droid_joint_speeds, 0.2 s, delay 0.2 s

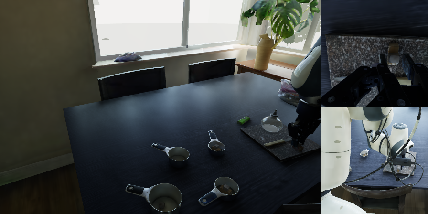R joints -16 37 -5 -129 13 165 -27, 472 -207 42, 0 0 -100, 11 99 0, 29. Camera 186 513 483, 79 -42 -45, -47 -88 0

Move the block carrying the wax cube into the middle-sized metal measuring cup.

[0.00, 0.03, 0.01, -0.02, 0.01, 0.09, -0.01, 1.00]
